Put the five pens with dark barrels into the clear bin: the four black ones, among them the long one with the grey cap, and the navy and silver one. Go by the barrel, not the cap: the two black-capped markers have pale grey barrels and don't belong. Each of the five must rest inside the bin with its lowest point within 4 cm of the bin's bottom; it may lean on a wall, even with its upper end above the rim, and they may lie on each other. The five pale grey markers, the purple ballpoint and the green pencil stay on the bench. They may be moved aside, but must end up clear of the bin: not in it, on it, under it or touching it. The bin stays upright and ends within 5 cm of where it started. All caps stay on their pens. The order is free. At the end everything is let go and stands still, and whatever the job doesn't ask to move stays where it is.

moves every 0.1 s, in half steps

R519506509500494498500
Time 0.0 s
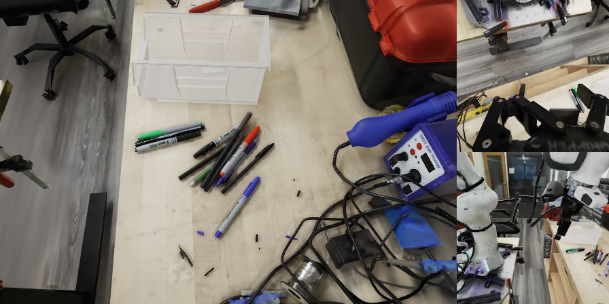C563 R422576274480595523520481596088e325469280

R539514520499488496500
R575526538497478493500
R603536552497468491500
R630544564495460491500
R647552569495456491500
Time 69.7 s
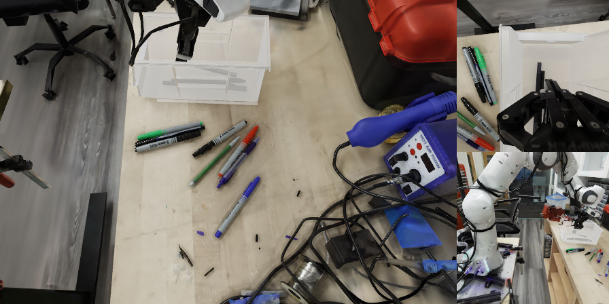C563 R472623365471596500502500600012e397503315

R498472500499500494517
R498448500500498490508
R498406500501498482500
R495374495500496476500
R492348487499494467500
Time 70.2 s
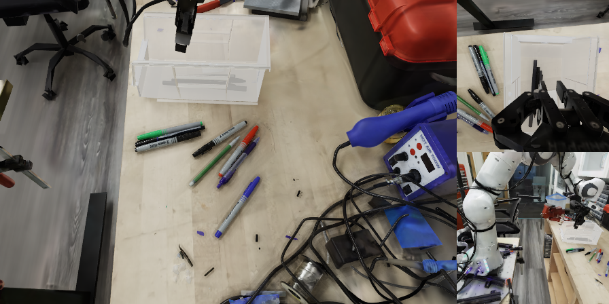C563 R474610367478597501500499600025e391496313

R489332478498494461500
R471364435497486465500
R453400394499476469500
R439458353499468478500
R433500328501464482500
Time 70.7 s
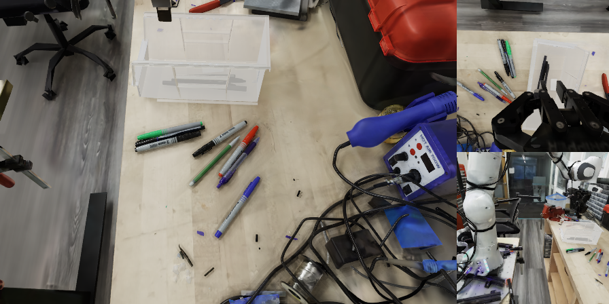C563 R471587358493600500490499599025e375480305

R433546328500462486500
R436574338500462488500
R446612378500472488500
R458636415500482490500
R473640449499488492500
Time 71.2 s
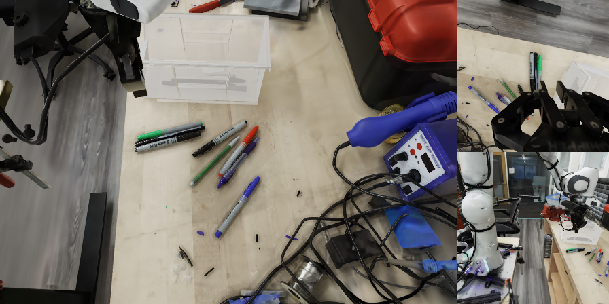C563 R460604329497600500472499596025e367474296

R486634472499492494500
R502606486499494494500
R511582494499496494500
R514548498501496494500
R516524500501496494500
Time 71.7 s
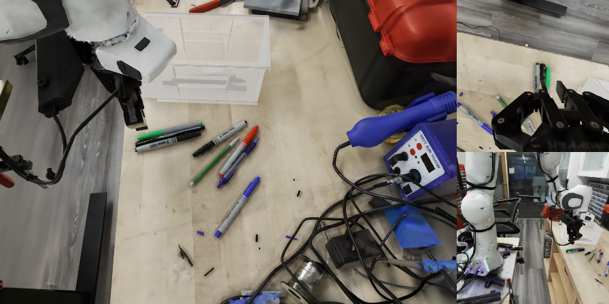C563 R457621326497600499470500595025e374478299

R516508500501496494500
R516500502501498494500
R516500502501498494500
R516500502501498494500
R512502502501498494500
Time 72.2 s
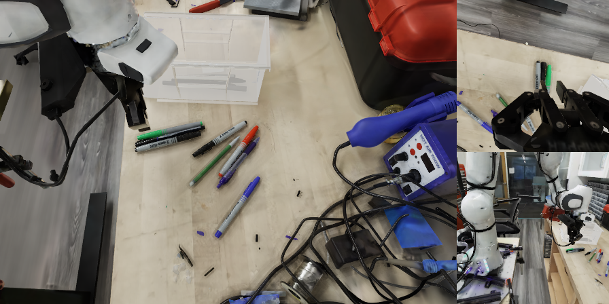C563 R458621326499600500470500595025e375479299

R508502501
R502504500
R498504500
R498504500
hold
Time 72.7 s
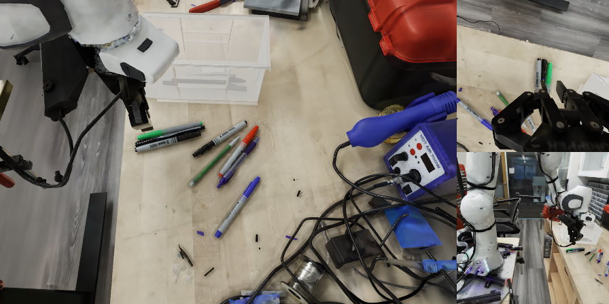C563 R459621326500600500469500595025e375479299

hold
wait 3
R483510493500500500494
R466520487500498500494
R444534479
R437536476
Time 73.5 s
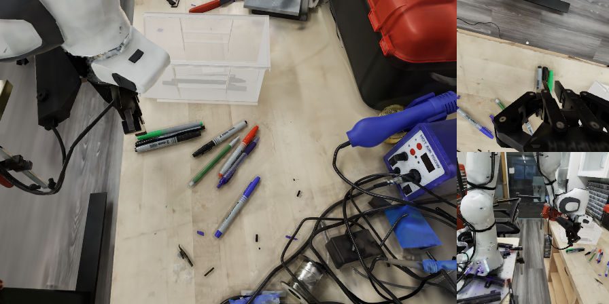C563 R455626324500600500469501595019e375479299

R444526479500496500500
R454522483
R464518486
R472514488
R481514491
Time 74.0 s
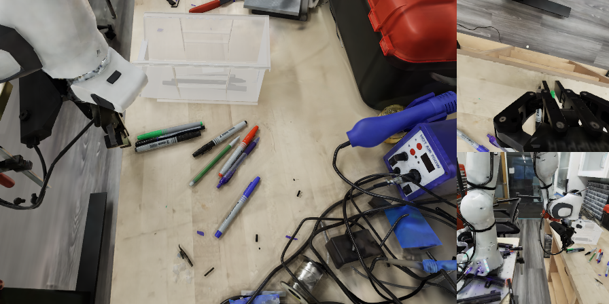C563 R447632321500600499468501595019e375479299

R489514492
R495516495
R498514498
R500516498
R502516498
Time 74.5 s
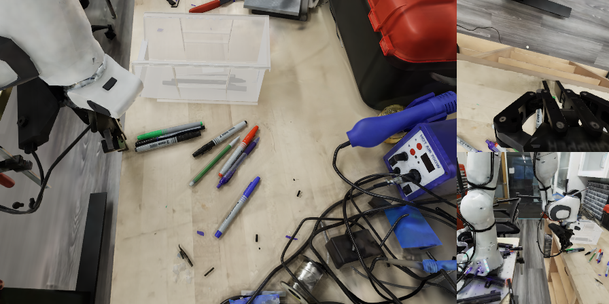C563 R445634321501600499468501595019e376479299

R504514499
R504514499
R504514499
R506510499
R506506499
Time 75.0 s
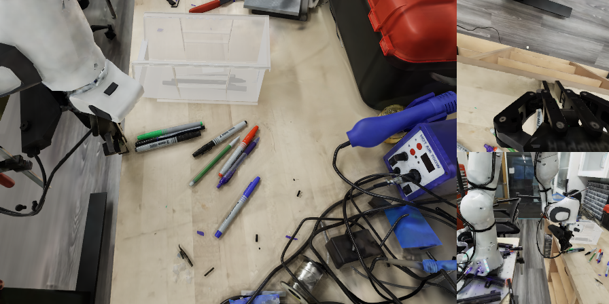C563 R445636321501600499468501595019e378480300

R506502501
R506502501
R506500501
R506500501
R506500501
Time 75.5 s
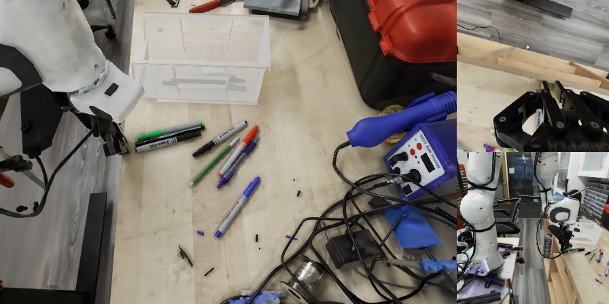C563 R445637320501600499467501594019e378481300

R506502501
hold
hold
hold
hold
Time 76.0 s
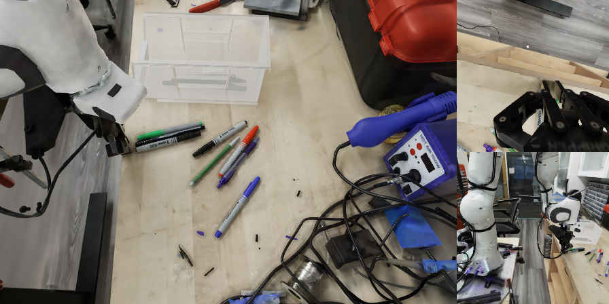C563 R446637320501600500467501594019e379481300

R498502502
R498504502
R498504502
hold
R502504500
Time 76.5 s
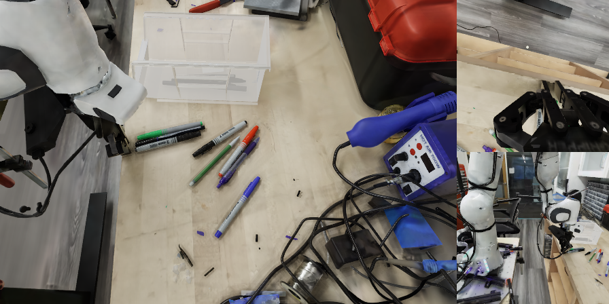C563 R446638321500600500467500594019e379481300

R506504503
R510502503
R510502503
R510502503
R510500503
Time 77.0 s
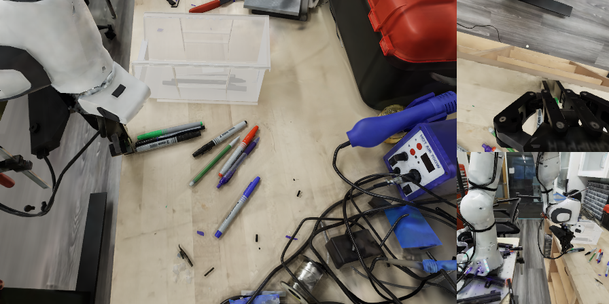C563 R447638321501600500467500594019e380482300

R510500503
R508500503
R508502503
R508502503
R508500503
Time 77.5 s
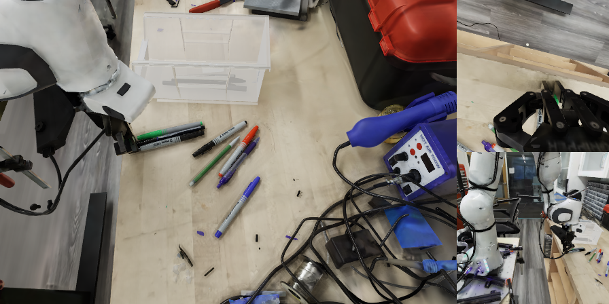C563 R449638322501600500467501594019e381482300

R506500503
R506500503
R504502503
R504502503
R504500503
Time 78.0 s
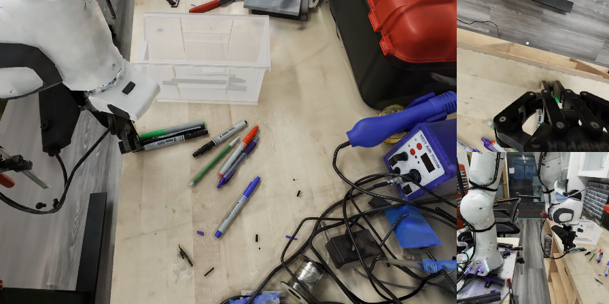C563 R451638322502600500467501594019e382483301

R504500503
R506502503
R506502503
R506502503
R504500503
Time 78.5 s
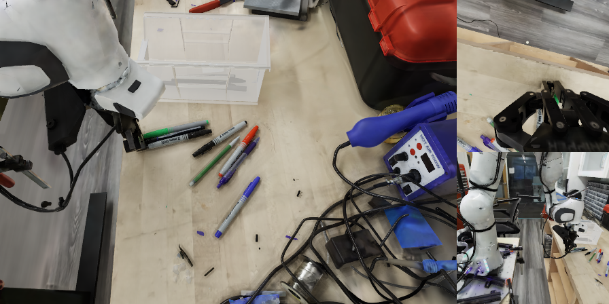C563 R453638323502600500467501594019e383484301

R504500503
R500498500
R498494500
R496494499
R496494499
